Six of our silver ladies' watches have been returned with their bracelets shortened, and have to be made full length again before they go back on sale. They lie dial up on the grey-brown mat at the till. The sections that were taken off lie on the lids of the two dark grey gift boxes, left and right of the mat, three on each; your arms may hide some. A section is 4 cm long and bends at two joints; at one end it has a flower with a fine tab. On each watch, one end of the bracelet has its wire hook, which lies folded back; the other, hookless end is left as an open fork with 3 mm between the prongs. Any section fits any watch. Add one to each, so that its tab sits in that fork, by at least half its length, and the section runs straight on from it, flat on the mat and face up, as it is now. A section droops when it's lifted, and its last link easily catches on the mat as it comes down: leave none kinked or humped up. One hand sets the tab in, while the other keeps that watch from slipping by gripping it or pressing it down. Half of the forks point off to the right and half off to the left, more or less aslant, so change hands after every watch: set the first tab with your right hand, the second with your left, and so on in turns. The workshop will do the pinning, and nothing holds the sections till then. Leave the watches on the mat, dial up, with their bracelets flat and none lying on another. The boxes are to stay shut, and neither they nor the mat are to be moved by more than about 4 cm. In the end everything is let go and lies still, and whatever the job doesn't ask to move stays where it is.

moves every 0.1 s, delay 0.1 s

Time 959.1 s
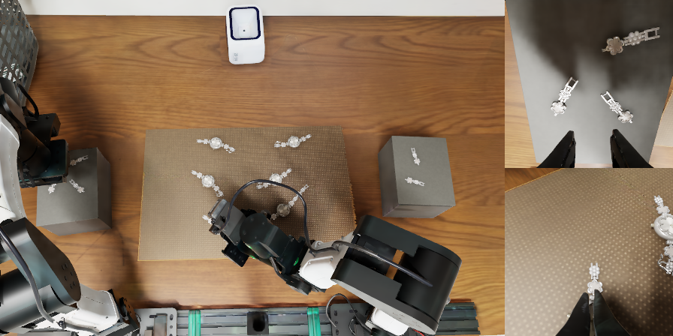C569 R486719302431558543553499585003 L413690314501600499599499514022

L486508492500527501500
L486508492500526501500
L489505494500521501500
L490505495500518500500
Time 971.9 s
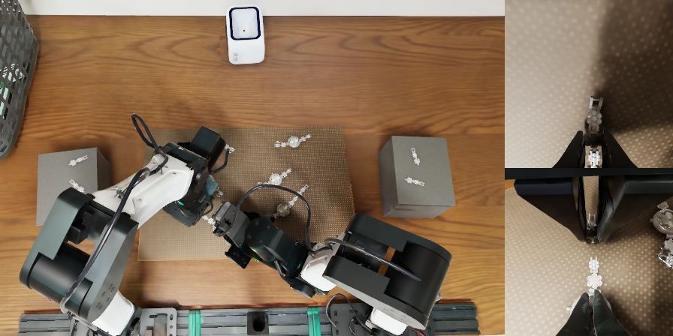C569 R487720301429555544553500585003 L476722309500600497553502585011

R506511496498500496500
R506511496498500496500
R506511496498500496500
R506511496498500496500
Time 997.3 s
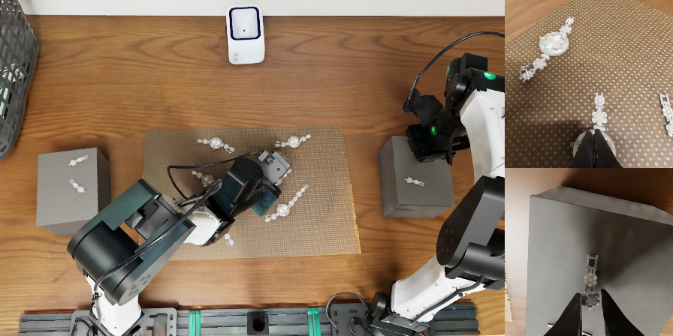C569 R591697332501600498598500521011 L520719329559560554568499427001

hold
hold
hold
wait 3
R499489500 L500502499
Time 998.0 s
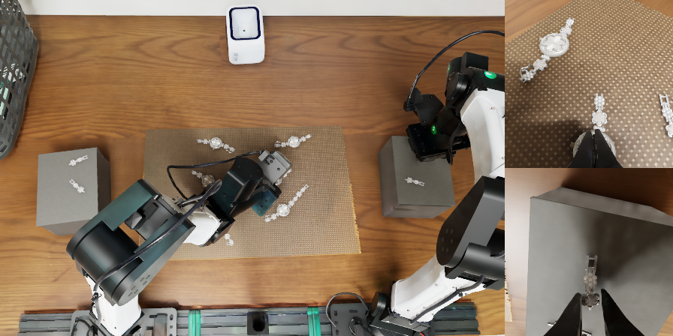C569 R591696332501600499598499521011 L520719329559560554568499427001

R498477501 L500504498
R487478508501507500500 L499506496
R476485513501514499500 L497510495
R465495514499521499500 L496513493
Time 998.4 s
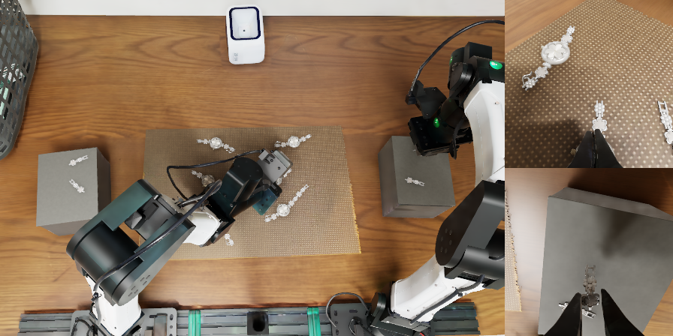C569 R588690333501600498598500519011 L520718330560557555568499427001

R463500515498526499500 L495516492497501502500
R475502510499522499500 L495516493497500502500
R476506510500524499500 L495518493497500503500
R473508512499525499500 L494520492497500503500
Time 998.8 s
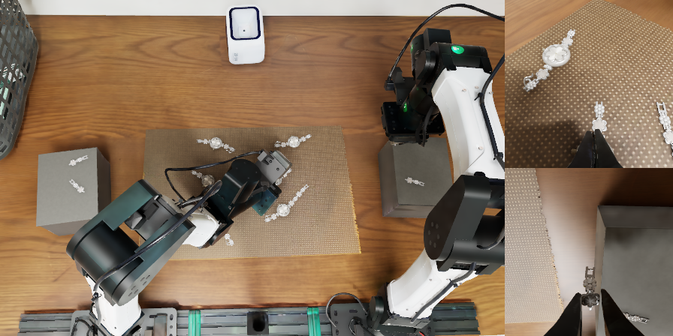C569 R576689337501600497600499501011 L520717330561556556568500427001

R467515514498528499500 L493523491496500504500
R466521514499529499500 L493525491495500504500
R479516509499523499500 L494523492495500504500
R480517509500524499500 L495520492496501504500
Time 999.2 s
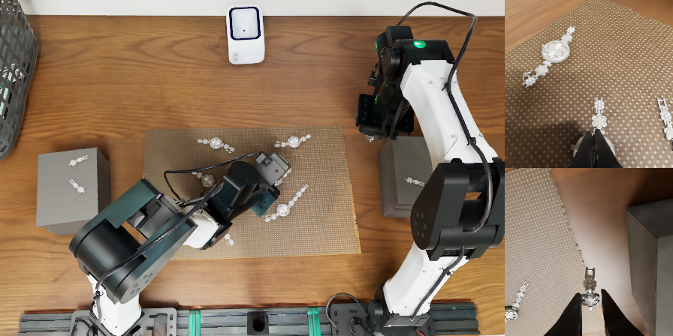C569 R565694341501600494598498478011 L520719329561555556568500427001

R477520511500525498500 L495519493496500503500
R481517510500520499500 L495518493496500503500
R479520509499521499500 L495519493496500504500
R477521513500523499500 L496515494496500503500
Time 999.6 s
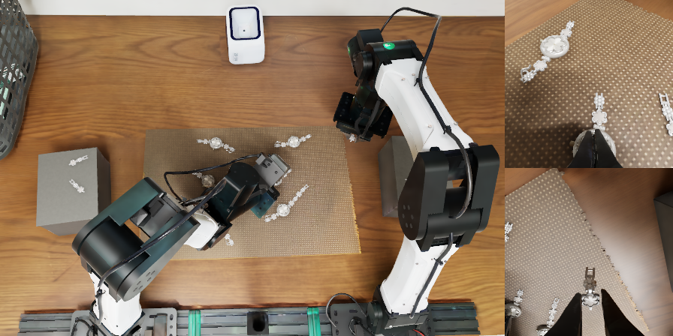C569 R557700344502600493591495459011 L519720329561556556568500426001

R481517511500520499500 L497509496498500502500
R477520510499521499500 L498509496
R475521512500523499500 L498508496
R480517511501519499500 L497508496498500502500
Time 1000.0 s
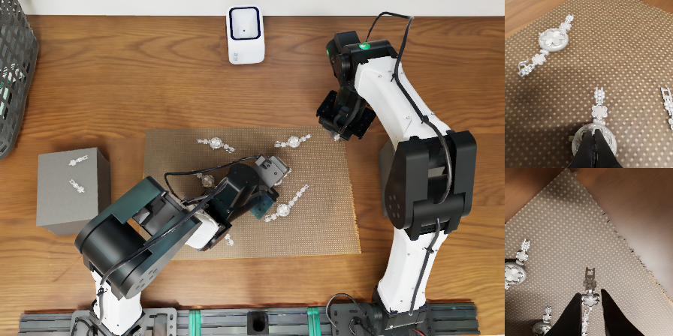C569 R550706347502600492582493443011 L519721329561557556568500426001

R482520504500516500500 L497508496
R484521503500514500500 L498508496
R485524497500510500500 L498508496
R487527490498507500500 L497508496498500502500
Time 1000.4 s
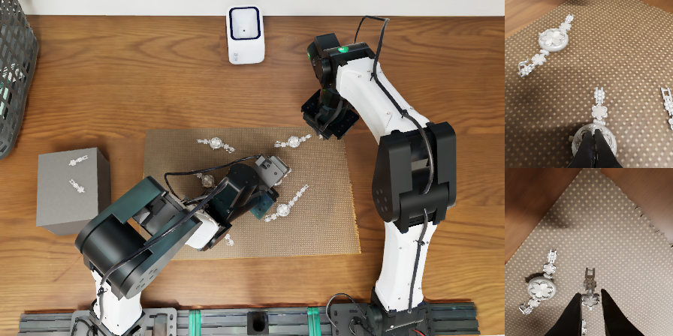C569 R544711350502600494572494431011 L519721329561557556568500426001

R489524483497504500500 L497507496
R490521481496503500500 L497507496
R490517482497502500500 L497508496
R491513483 L497508496498500502500
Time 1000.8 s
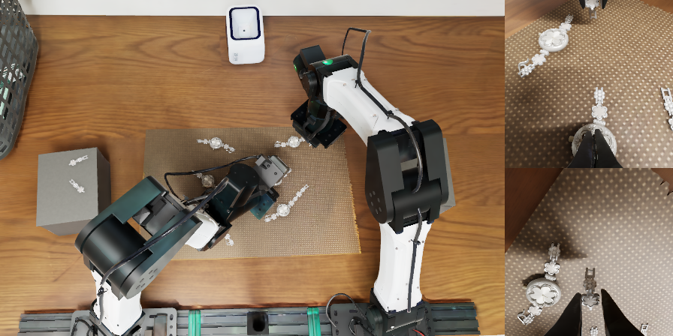C569 R539717348502600494570494429011 L519721329561557556568500426001

R492510484 L498508496498500502500
R493507485 L497508496498500502500
R493506486500501500500 L497508496498500502500
R493504487 L497508496498500502500
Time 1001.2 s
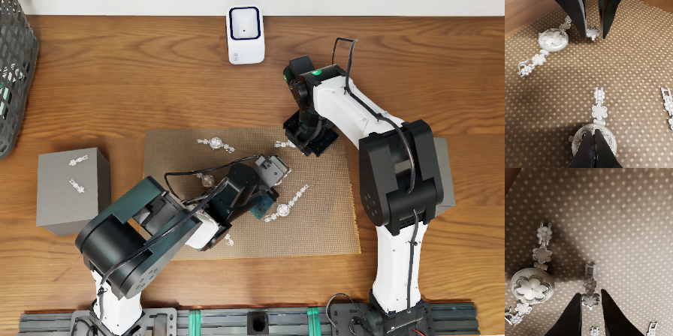C569 R536721344503600492570493429011 L519721329561557556568500426001

R493502487502501501500 L497508496498500502500
R494501488 L497508496498500502500
R496497489503501501500 L498508496498500502500
R495494491504501502500 L497508496498500502500
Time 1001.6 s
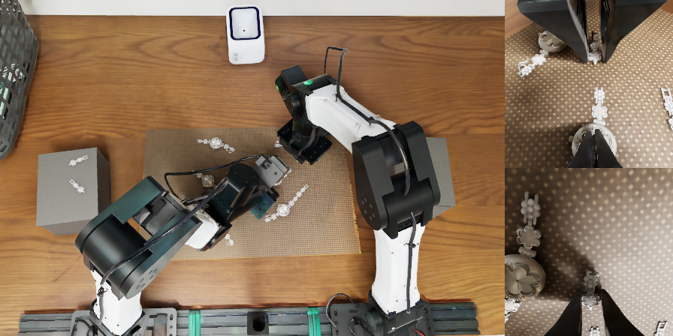C569 R533723341503600492570493429011 L519721329561557556568500426001

R497493493503501502500 L497507496
R497494493503501502500 L497508496498500502500
R496496492503501502500 L497507496498500502500
R496496491 L497508496498500502500
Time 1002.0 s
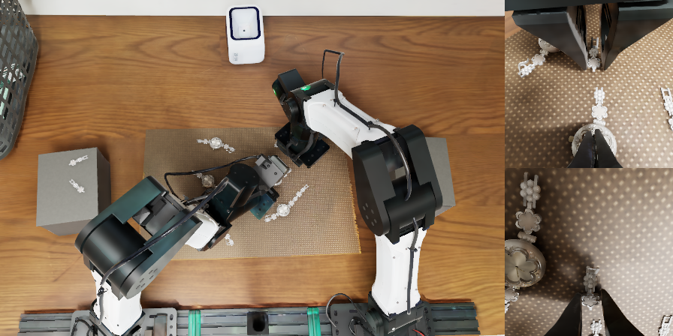C569 R532723340502600495569495428011 L519721329561557556568500426001

R498494493 L497508496498500502500
R500494495 L497508496498500502500
R501494497 L497508496498500502500
R501494496 L497508496498500502500
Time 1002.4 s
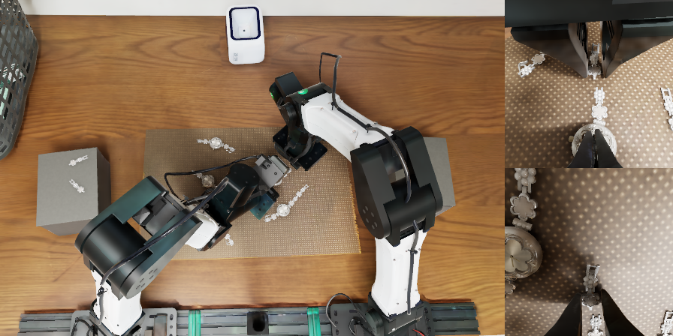C569 R531724339502600496569495428011 L519721329561557556568500426001

R501494497 L497508496498500502500
R500495498 L497508496498500502500
R500497499 L497508496498500502500
L497508496498500502500
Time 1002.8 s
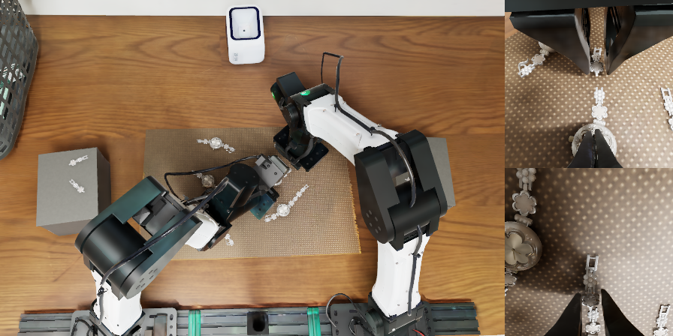C569 R531722338501600497569497428011 L519721329561557556568500426001

L497508496498500502500
L497508496497500502500
L497508496498500502500
L498507496
L498508496498500502500
R498501498 L497508496498500502500
R497503496 L497508496498500502500
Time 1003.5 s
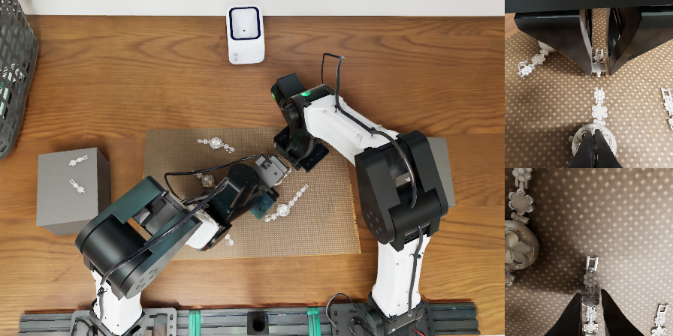C569 R531722338501600497569497428011 L519721329561557556568500426001

R496503495 L497508496498500502500
R496503496 L497508496498500502500
R497502498 L497508496497500502500
R498501499 L497508496498500502500
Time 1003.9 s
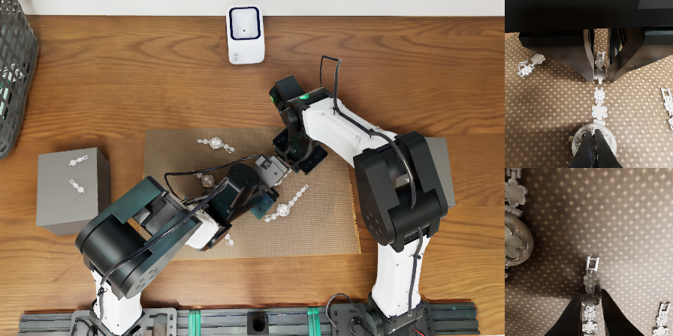C569 R530723337501600497569497428011 L519721329561557556568500426001

R499501499 L498507496
L498508496498500502500
R499501499 L497508496498500502500
L497508496498500502500
L497508496497500502500
L497508496497500502500
L498507496
L498507496
R500502499 L498506497
R500503498499500499500 L498506497
R500503498 L498506496
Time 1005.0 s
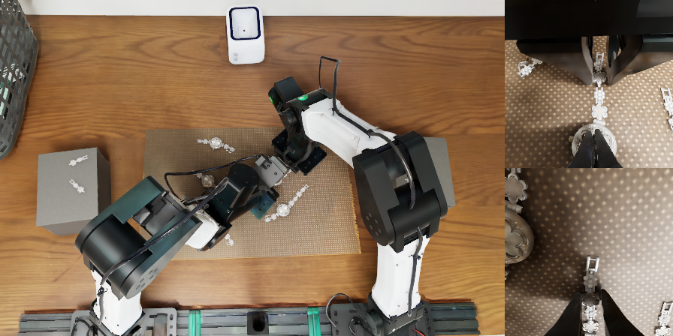C569 R530723337500600497569498428011 L519721329561557556568500427001

R500502499 L498506497
R501502500 L498506497
R501502500 L498506496
R501502500 L498506497
R501502500 L498506497
R501502501 L498506497
R500502501 L498506497
R500502501 L498506496
R500502501 L498506497
R500502501 L498506497
R500502501 L498506497
L498506497
L498506497
L498506497
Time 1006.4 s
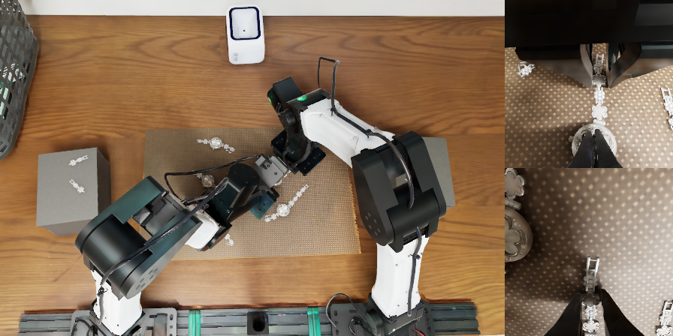C569 R529723336501600497569497428011 L519721329561557556568500427001

L498506497
L498506497
R503500503 L498506497
R505498505 L498506497
R509496508 L498506497
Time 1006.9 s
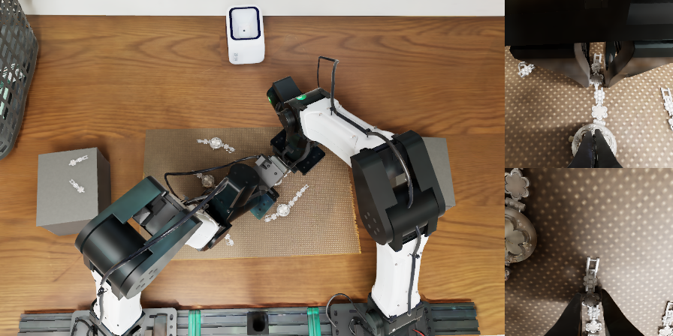C569 R529723337501600497569497428011 L519721329561557556568500427001

R511494509499499500500 L498506497
R512493511 L498506497
R512493511500498500500 L498506497
R511493509 L498506497
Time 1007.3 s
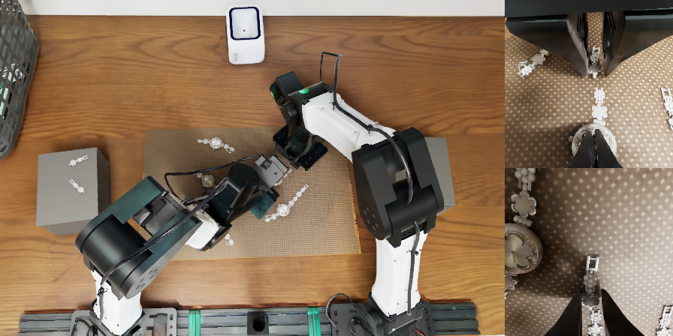C569 R531722339501600495569496427011 L519721329561557556568500427001

R511493508499498500500 L498506497
R511493508 L498506497
R511494509499498500500 L498506497
R509495507 L498506497
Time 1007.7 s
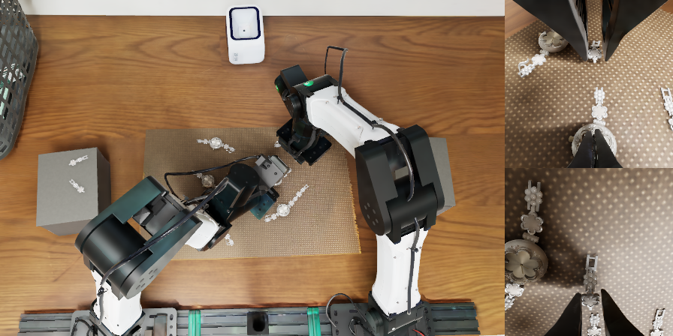C569 R533721341502600494569494428011 L519721329561557556568500427001

R507496505 L498506497
R506497503 L498507496
R506497503 L498506497
R506497503 L498507496
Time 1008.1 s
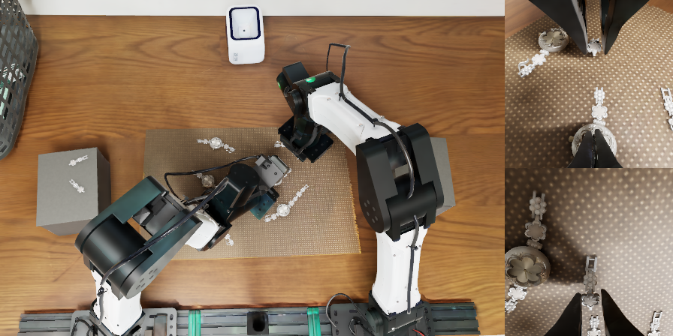C569 R533721341502600493570494428011 L519721329561557556568500427001

R506497503 L498506496
R504497502 L498506496
R502498502 L498507496
R500498501 L498506497
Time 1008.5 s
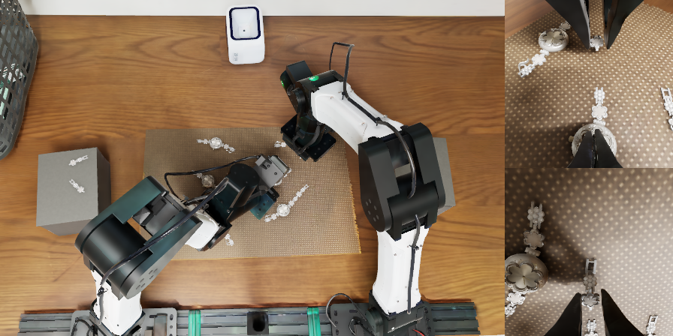C569 R535720342502600493570494429011 L519721329561557556568500427001

R500498501 L498507496
L498506496
L498507496
L498507496
L498507496
L498507496
L498507496
R497502498 L498507496
R495505496502500500500 L498507496
R493505493 L498507496
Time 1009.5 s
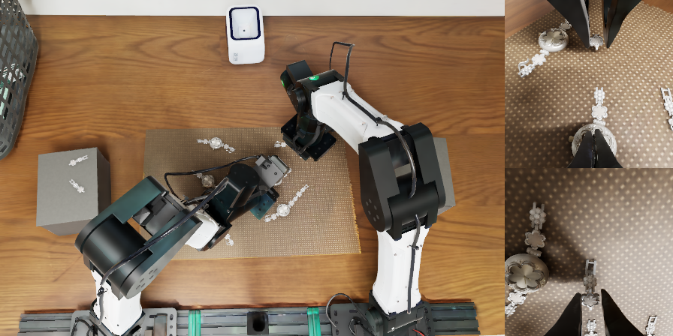C569 R535720342502600493570494429011 L519721329561557556568500427001

R493505488501501500500 L498507496
R493504486 L498507496
R492504486501501500500 L498507496
R492502487 L498507496
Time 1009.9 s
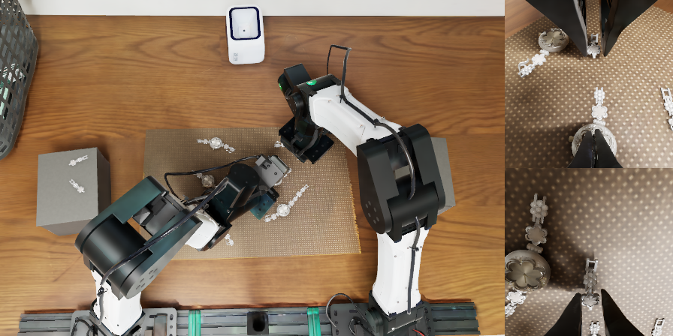C569 R533722341501600495571495429011 L519721329561557556568500427001

R491500487502501501500 L498507496
R493498490 L498507496
R495497492 L498507496
R496498493 L498507496
